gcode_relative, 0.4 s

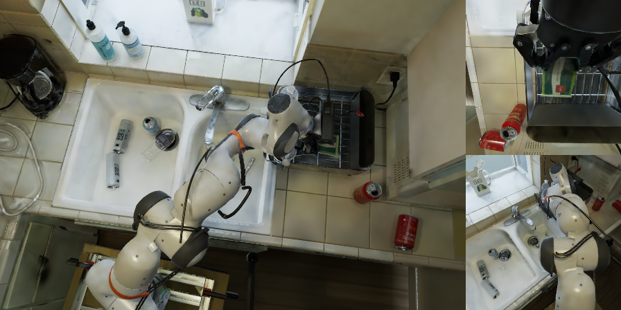R 628 -522 130, 5 -52 -85, 100 7 1, 58. Camera 175 -305 1289, 29 6 -96, 21 -98 0

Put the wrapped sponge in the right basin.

G91 G1 X-0.2 Y-0.3 Z0.5 A0.0 B0.0 C0.0 S17.2
